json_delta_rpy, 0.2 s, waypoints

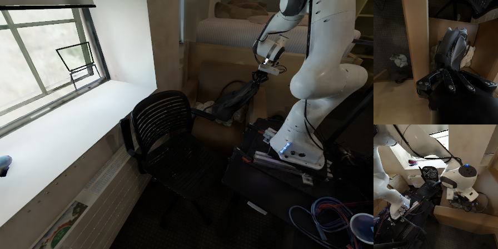R 309 -529 118, 21 1 -98, 94 29 20, 10. Camera 117 689 620, 43 -63 -64, -82 -58 2

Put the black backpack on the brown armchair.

{"arm": {"position": {"x": -49.4, "y": -1.2, "z": -53.9}, "rotation": {"roll": 2.1, "pitch": -5.8, "yaw": -0.4}, "grip": 0.00}}
